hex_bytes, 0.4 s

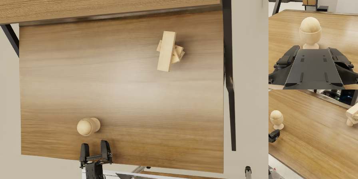R -388 772 -183, -22 26 94, 97 0 23, 49. Camera 807, -33 94 -3, 94 33 0

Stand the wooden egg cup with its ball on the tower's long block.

7917E890A7F79167EB000
